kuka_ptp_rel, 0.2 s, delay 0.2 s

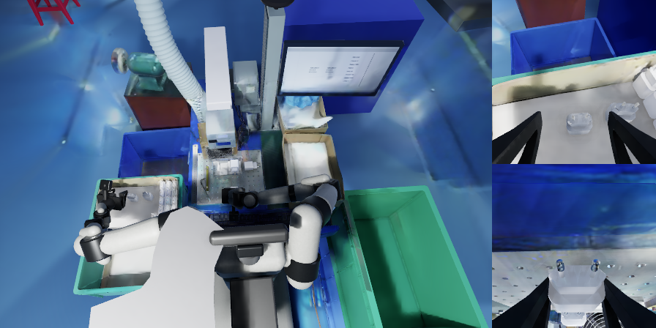R joints -48 28 -92 -112 -80 9 -74, 354 39 20, 49 -3 -87, 5 100 0, 40. L joints -20 88 -56 -74 79 -24 -31, 386 553 57, 80 -17 -57, -21 -98 0, 56. Camera -178 18 1226, 50 -3 -87, -7 -100 0

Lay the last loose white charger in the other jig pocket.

R: PTP_REL {A1 -2.01, A2 -3.08, A3 5.40, A4 4.15, A5 4.19, A6 -5.65, A7 0.57}
R: GRIP(34.7)
L: GRIP(57.4)
